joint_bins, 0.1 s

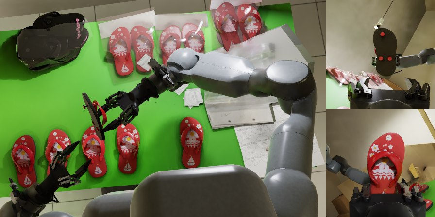R joints -3 67 -79 67 85 11 -70, 278 169 191, -52 85 3, 74 47 -48, 59. L joints 103 -54 -34 -81 -64 -25 78, 207 230 143, 61 -77 19, -74 -47 48, 83. Camera 114 0 1339, 16 -2 -99, -10 -100 0

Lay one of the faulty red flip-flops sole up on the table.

128 128 128 128 128 128 128 126 124 125 130 128 127 128 128 235
